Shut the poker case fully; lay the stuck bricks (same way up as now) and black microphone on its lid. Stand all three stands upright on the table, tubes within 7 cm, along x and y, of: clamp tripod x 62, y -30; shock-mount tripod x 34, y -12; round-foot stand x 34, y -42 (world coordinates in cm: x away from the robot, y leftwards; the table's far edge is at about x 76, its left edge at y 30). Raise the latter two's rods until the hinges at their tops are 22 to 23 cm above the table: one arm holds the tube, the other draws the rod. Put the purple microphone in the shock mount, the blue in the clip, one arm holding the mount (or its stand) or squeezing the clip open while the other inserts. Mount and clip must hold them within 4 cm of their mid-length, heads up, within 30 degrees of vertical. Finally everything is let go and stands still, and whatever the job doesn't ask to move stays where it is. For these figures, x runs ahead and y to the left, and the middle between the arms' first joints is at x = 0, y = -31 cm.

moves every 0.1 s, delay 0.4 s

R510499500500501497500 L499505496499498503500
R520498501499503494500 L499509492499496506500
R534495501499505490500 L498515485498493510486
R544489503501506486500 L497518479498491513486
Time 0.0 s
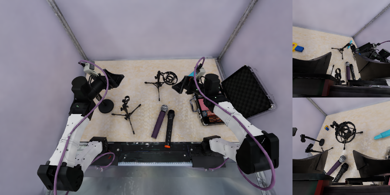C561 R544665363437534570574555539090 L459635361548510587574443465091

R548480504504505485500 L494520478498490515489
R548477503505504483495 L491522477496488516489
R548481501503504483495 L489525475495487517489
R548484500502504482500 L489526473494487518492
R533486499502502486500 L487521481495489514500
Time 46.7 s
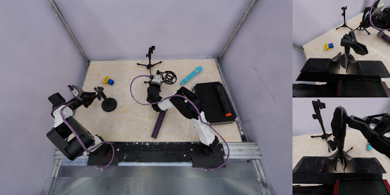C561 R516691395527502596596499473013 L419672354568514572572506431021

R500459500 L503547490490507506512
R501448500 L509537495493506504512
R500442500 L512527500496505502505
R498440501504500504490 L515520502497504501500
R497440502506500506490 L517517503498503498500
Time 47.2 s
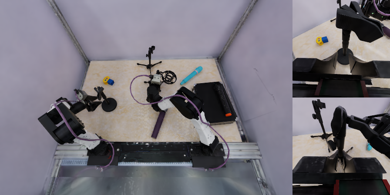C561 R516691395527503596596496473013 L419687352572521566568500427052

R497444502507500506490 L515513504498501496500
R498449501507500506490 L513509505499500495500
R498454501507500507490 L512504506500500495500
R498457501507500507490 L511500506501500495500
R498458501507500508490 L511497506502500496500
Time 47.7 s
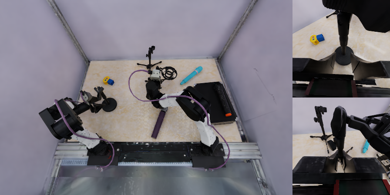C561 R517682395527506596596490474013 L423693354574523563564502423056

R498459501508500509490 L509497504502500497500
R497458501508500509490 L509497504502500497500
R497457501509500510490 L508497505502500497500
R498459501509500509490 L509498504501500497500
R499469501507500508490 L508498502
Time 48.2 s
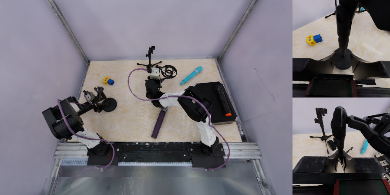C561 R517682395527507596596487474013 L426695356575519563565499424056

R500484501504500505490 L505497501
R499499500 L504498499
R499508500 L504499498
R499510500 L505500496
R499510500 L505501496
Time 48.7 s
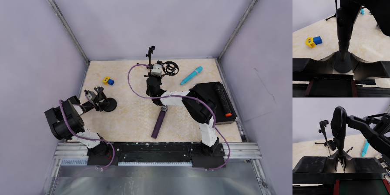C561 R517669396527502596596498473013 L428695358575516564565498424056

R500509500 L505501496
R499509500 L503501498
R500509500 L502501499
R500509500
R500509500
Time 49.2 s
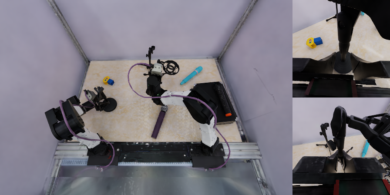C561 R517668396527501596596499473013 L428694358575516564565498424056

R500509500
R500508500
R500506499
R500503499
hold
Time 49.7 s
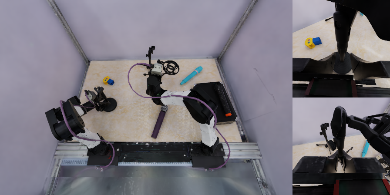C561 R516669396527502596596499473013 L429695357575516564565498424056

hold
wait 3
L500500502500500500478
L501500505500500500478
L501500505500500500460
L501501504500500500465
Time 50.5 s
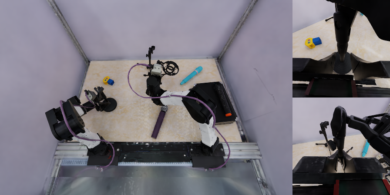C561 R516670396527502596596498473013 L429694357575516564565498424053

L499502502499499500472
L498503501499499499485
L498503501499499499484
L498503501499499500484
L499503501
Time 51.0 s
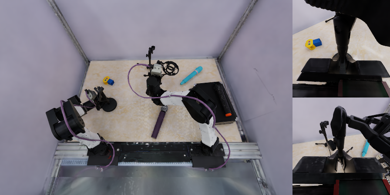C561 R516671396527502596596497473013 L430694358576515563564499423017

L499503501
L499495501
L499488501
L499474501
L499461500
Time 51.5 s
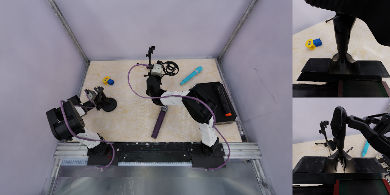C561 R516671396527502596596497473013 L430694359576515564565499424017

L499448502
L498438504504502500490
L498441504506502501490
L500448502505503500490
L502463500505503500490
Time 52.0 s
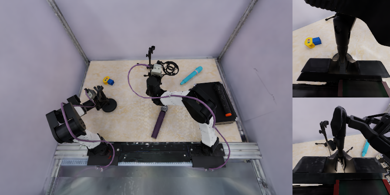C561 R516671396527502596596497473013 L429688358574518565566494426017

L501471500505503500490
L500476501507503501490
L499476502509502502490
L499474504510503503490
L498474505511503504490
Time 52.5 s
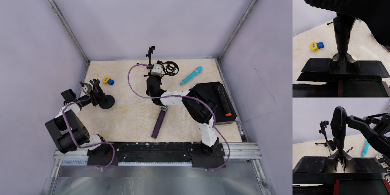C561 R516671396527502596596497473013 L430680358575519564566490426017

L499475505511503503490
L500481503509502502490
L503490500505502500490
L503496499502502498490
L503500498500502497490
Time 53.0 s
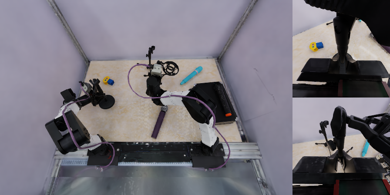C561 R516671396527502596596497473013 L429676359574519564566494425017

L502502499
L501503499
L500504500
L500504500
L499505500
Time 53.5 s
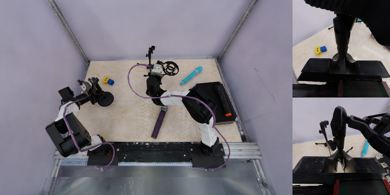C561 R516671396527502596596497473013 L429673359576515564564499424017

L499505500
L500504500
L500502500
hold
hold
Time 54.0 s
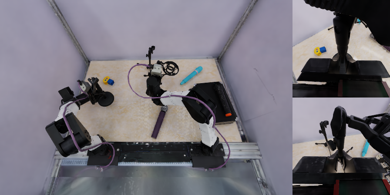C561 R516671396527502596596497473013 L430673359576515563564498423017

L502491497
L505481494
L510461489
L514441485
L513437487
L511444488
L509469491
